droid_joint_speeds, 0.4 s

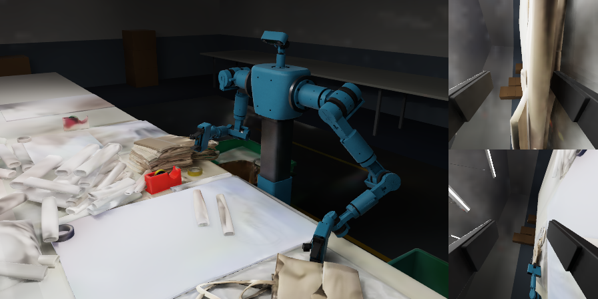R joints 89 -79 60 108 -131 8 41, 412 -158 308, 80 60 8, 17 -9 -98, 60. L joints -58 -62 104 -94 92 52 -42, 411 671 87, 86 50 -12, -7 -12 -99, 72. Camera 1339 1476 951, -53 -78 -34, -83 56 0

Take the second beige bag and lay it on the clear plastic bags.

[0.00, 0.00, 0.00, 0.00, 0.00, 0.00, 0.00, 0.17, 0.35, -0.04, 0.04, -0.56, -0.40, 0.03, 0.66, 0.00]
